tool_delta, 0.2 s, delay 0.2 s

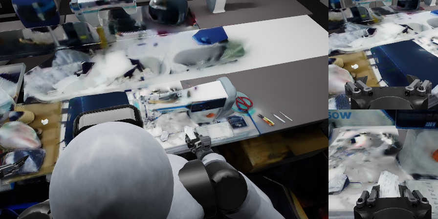R 142 914 457, -17 59 79, 97 -2 23, 44. L -567 691 257, 14 57 81, 99 -2 -16, 90. Camera 951, 0 83 56, 100 0 0

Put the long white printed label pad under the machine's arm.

R536461570498502504456
